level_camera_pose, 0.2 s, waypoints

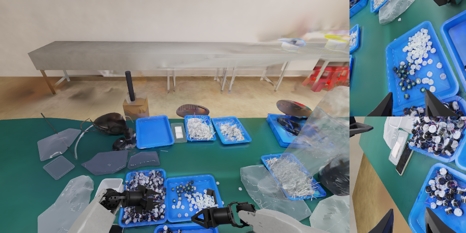R 99 754 252, -88 47 9, 47 80 38, 32. L -63 722 319, 82 51 25, -9 54 -83, 33. Base. Camera 991, 1 62 78, 100 -1 0
R525688313412547509547580538032 L484680330582551525491554417033 B500500500

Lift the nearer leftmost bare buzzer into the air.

R525683309407537507537584541033 L487685333577561519480551417033 B500500501
